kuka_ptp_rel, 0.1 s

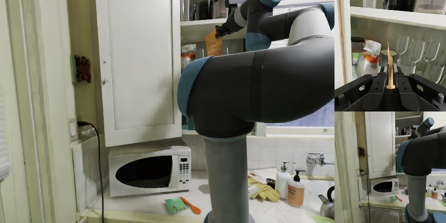R joints -248 -106 77 -141 -38 -17, 245 449 845, 28 95 -11, 95 -26 16, 8. Camera -415 -144 577, 52 85 -11, 85 -52 -2

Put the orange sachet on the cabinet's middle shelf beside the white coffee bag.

PTP_REL {A1 1.19, A2 1.56, A3 -0.82, A4 -0.87, A5 -0.24, A6 0.18}
GRIP(0.0)
